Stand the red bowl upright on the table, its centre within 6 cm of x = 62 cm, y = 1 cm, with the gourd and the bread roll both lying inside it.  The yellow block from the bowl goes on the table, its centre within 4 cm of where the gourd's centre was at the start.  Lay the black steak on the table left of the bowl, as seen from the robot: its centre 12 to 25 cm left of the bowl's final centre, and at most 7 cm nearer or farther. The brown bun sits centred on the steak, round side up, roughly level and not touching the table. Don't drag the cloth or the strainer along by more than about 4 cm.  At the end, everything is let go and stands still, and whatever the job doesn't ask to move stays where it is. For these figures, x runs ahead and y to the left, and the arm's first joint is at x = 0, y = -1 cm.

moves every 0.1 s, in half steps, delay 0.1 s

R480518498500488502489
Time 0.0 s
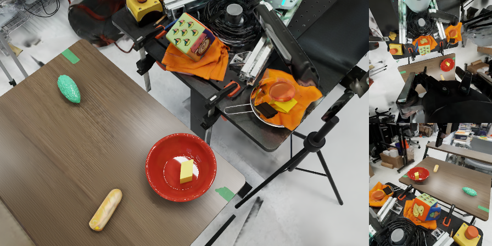C564 R503590373507598481557480420088e588505462

R458534495501474506489
R436552493501462508492
R423564489503456510500
R437554491503464506500
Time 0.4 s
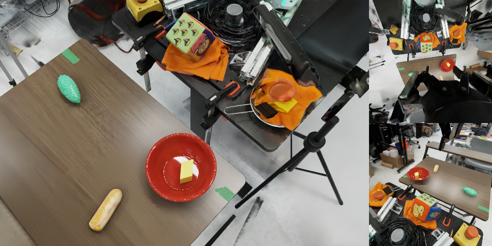C564 R497596373506598482569482429077e583502459

R433552489505462507500
R425548488505458509500
R435534487503466508500
R429540488503464506500
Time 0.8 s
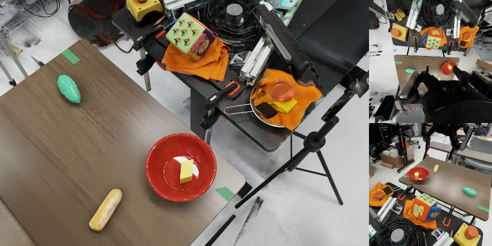C564 R489604372506599484581486443077e573497452

R423546487503458508500
R433536489503466506500
R425544488503462506500
R419548487505458509500
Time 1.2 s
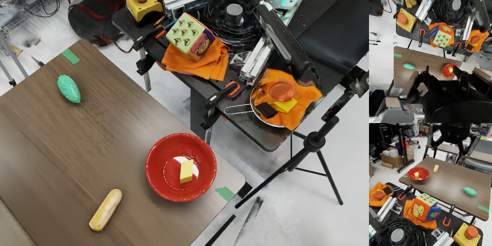C564 R482611371506599486590488457077e563493445

R429538488503466508500
R425544490505464509500
R419548487505458509500
R431538488503466506500
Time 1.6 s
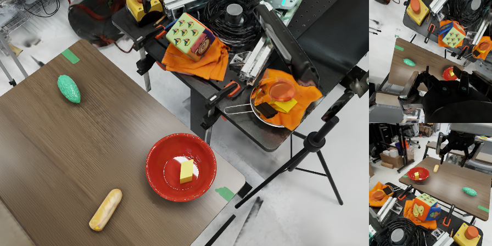C564 R473617370505599488596492474077e554492437

R425544488503464506500
R419550483503460506500
R432540482501466506500
R428546482502464504500
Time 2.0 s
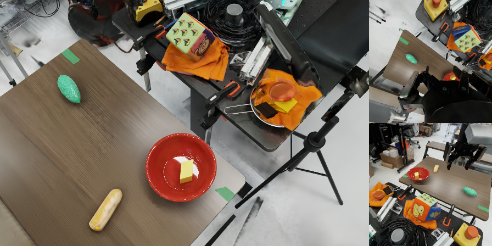C564 R465624370504600492600495492077e545492428

R422550479501460506500
R432540480500468504500
R426546482502466504500
R420550481501462506500
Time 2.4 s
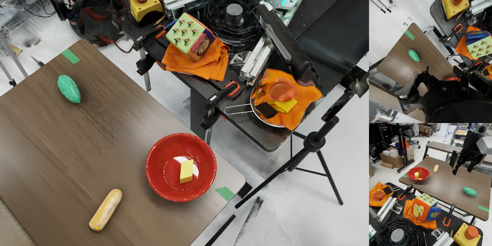C564 R457631368504600494599497510077e538495418

R430540482501468506500
R423546484501466506500
R417552485502460504500
R429540486500468504500
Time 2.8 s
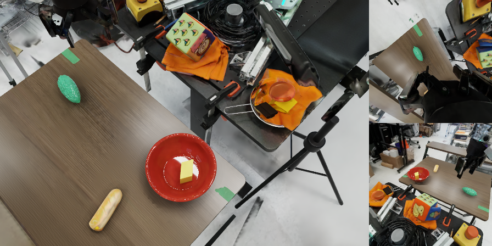C564 R449638367503600496596499528077e531499409

R423546486502466504500
R419552483502462504500
R432542480500468504500
R428550480500466504500
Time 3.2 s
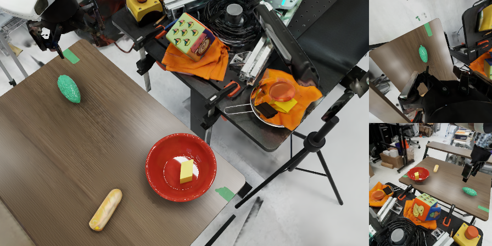C564 R440644366502600499589499545077e523504402

R424558480500460504500
R435548483500468502500
R439554483498476502500
R443556484498482502500
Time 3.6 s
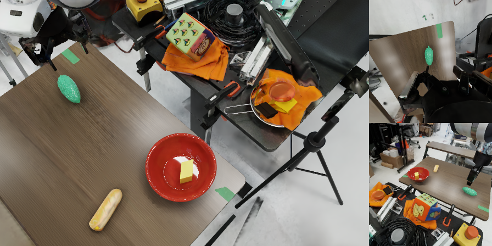C564 R433652366501600501581498559077e516510397

R450554482496486502500
R454548483496488502500
R462542484496492502500
R470534485496496504500
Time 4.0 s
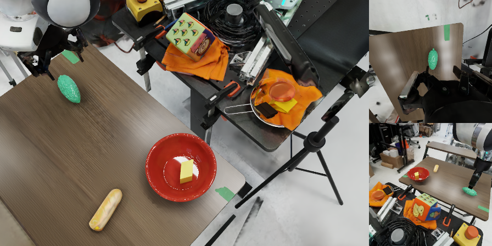C564 R429660365501600502577497564077e511516394

R475528485496498504500
R479522488494498501500
R479518488494498501500
R479516490494500501500
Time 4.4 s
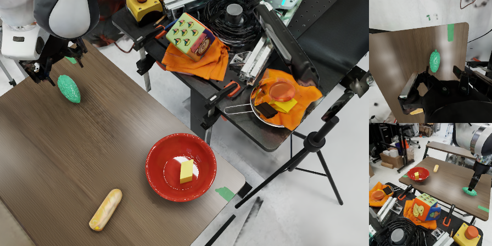C564 R428664365501600503576497565077e508519392

R479516490494500501500
R481514488494500501500
R481510488494500501500
R483504488
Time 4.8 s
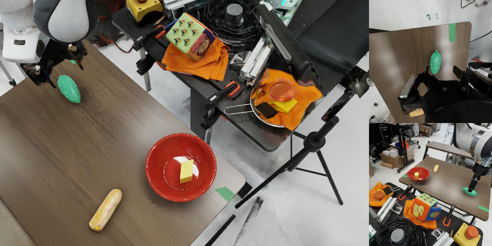C564 R428666365501600502576497564077e507520392

R483500488494500503500
R485498490494500503500
R485498490
R489498493
